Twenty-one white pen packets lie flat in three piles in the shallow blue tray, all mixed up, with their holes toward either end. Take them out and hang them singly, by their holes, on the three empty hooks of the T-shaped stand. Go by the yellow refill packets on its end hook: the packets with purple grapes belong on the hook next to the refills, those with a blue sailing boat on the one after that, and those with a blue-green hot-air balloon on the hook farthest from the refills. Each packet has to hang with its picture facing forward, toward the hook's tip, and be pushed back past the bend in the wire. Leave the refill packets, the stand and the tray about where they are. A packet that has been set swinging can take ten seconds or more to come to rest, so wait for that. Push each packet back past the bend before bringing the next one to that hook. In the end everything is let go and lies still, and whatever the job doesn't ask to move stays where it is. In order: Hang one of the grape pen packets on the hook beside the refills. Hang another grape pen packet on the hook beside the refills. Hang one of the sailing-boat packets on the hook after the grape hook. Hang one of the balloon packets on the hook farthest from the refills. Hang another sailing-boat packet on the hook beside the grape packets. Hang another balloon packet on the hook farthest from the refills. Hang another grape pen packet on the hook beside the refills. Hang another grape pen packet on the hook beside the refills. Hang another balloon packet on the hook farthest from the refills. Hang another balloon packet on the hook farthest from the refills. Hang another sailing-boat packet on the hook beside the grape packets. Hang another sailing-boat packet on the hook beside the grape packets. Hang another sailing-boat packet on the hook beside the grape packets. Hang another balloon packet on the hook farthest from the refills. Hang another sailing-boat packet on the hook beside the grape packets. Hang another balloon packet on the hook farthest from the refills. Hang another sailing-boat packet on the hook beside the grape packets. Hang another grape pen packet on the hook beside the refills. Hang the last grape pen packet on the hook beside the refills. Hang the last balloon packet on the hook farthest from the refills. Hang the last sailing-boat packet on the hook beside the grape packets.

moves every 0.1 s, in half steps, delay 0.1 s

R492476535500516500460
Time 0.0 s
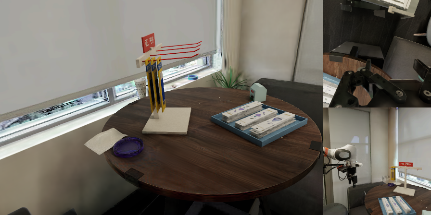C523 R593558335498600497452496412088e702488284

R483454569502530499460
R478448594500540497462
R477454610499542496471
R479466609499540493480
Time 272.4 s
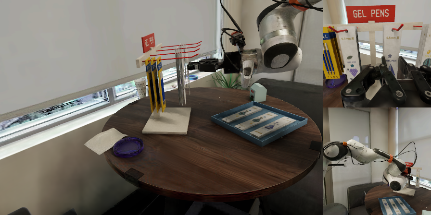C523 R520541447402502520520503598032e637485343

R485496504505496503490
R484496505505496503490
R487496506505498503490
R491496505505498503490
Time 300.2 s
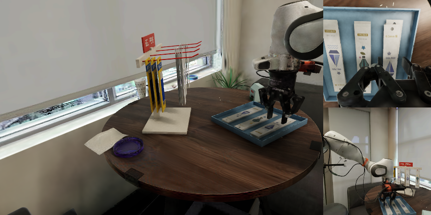C523 R589586411500600500551500414047e658475325

R500496497
R500496497
R500496497
hold
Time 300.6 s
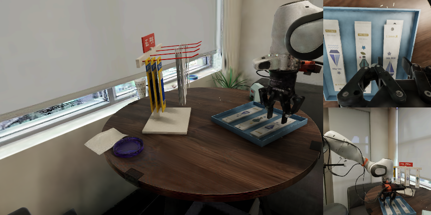C523 R589586411500600500552500414047e658475324

hold
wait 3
R501506502
R501512502
R501518502
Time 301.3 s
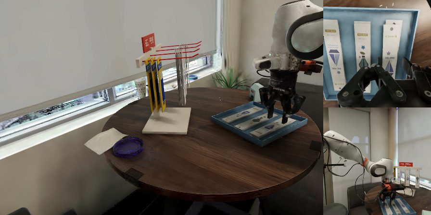C523 R589586411500600500552500414047e658475324

R501522504
R499522506
R499518508
R497512510
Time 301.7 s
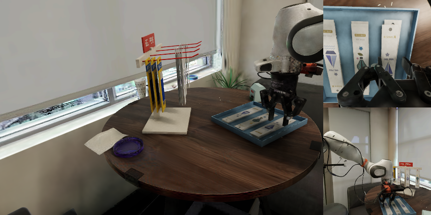C523 R589588410500600500552500414047e658475324

R497510510
R497508510
R497508510
R497508510
R498506507
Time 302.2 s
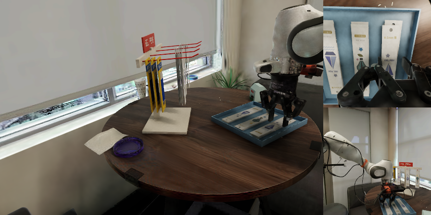C523 R589588411500600500551500414047e658475324

R497502505
R497498505
R497496505
R498494504
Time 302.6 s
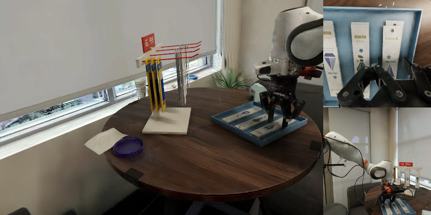C523 R589590411500600500551500414047e657475325

R498496501
hold
hold
hold
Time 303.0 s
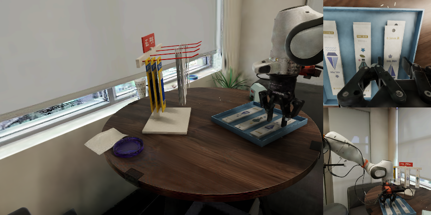C523 R589589412500600501551501414047e657475325

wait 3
R500500497500500500460
R500500497500500500460
R500500497500500500460
R500500497500500500465
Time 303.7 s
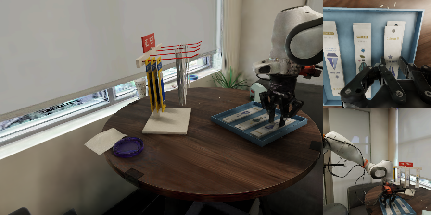C523 R589589412500600501551501414034e657475325

R500500497500500500468
R500500497500500500468
R500470497500500500468
R500440497
R500418497500516500490
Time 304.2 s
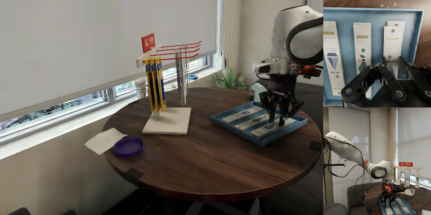C523 R589588412500600501551501414032e657475325

R502408496501532502490
R503430495500578500490
R505458493500612500490
R505482493499596498490
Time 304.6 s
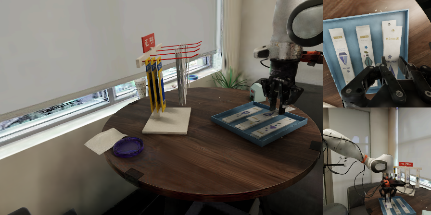C523 R588577412499600501532501405032e660475322

R505496493499608498490
R503498495499622498490
R503498495499600498490
R503498495499610498490
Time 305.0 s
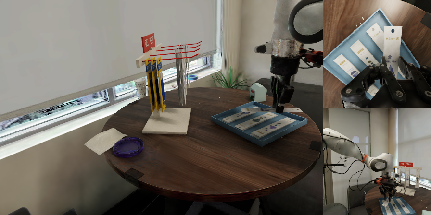C523 R589576412499600501478500402032e660474322

R503498495497622500490
R503498495499600498490
R502498493497612500490
R502498493497624500490
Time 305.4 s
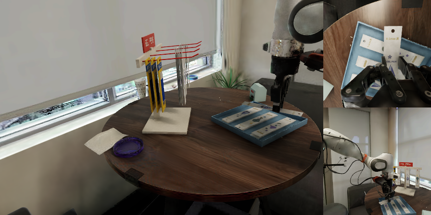C523 R589576413499600501431500428032e660474321

R502498493497602500490
R501500492497612500490
R501500492497622500490
R501500492497600500490
